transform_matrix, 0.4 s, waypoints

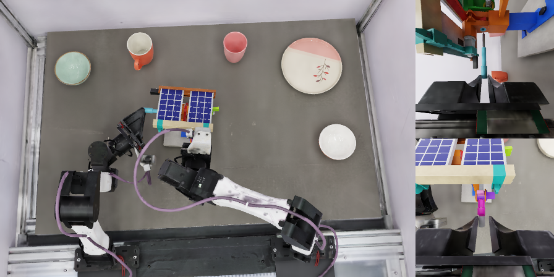R 277 11 167, 77 -7 -64, -13 -99 -4, 26. L 423 170 142, 60 -80 0, 1 1 -100, 15. Camera -14 -11 1441, 26 -1 -97, -5 -100 0
right matrix: 0.628 -0.127 0.768 0.277 -0.113 -0.991 -0.071 0.011 0.770 -0.043 -0.637 0.167; gripper: 0.026
left matrix: -0.798 0.012 0.603 0.423 -0.603 0.005 -0.798 0.170 -0.013 -1.000 0.003 0.142; gripper: 0.015

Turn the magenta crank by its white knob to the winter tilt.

right matrix: 0.631 -0.116 0.767 0.272 -0.086 -0.993 -0.080 0.020 0.771 -0.015 -0.637 0.166
left matrix: -0.792 0.008 0.611 0.423 -0.611 0.005 -0.792 0.171 -0.010 -1.000 0.001 0.142; gripper: 0.000
